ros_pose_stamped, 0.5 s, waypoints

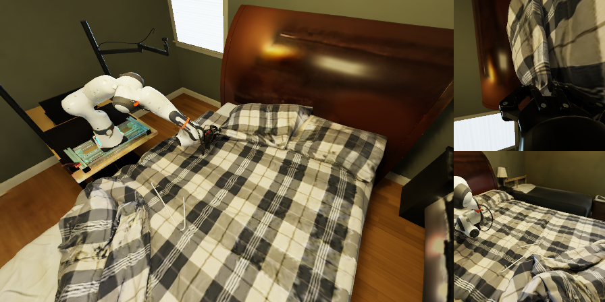R 502 575 125, 22 94 -26, -2 -26 -96, 32. Camera 1244 -251 1053, -44 54 -72, 78 63 0
pose: {position: {x: 0.5017, y: 0.5752, z: 0.1250}, orientation: {x: -0.790, y: 0.076, z: -0.081, w: 0.602}}
gripper: {position: 0.0320}

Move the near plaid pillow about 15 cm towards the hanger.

pose: {position: {x: 0.4989, y: 0.5249, z: 0.1152}, orientation: {x: -0.776, y: 0.051, z: -0.047, w: 0.627}}
gripper: {position: 0.0005}
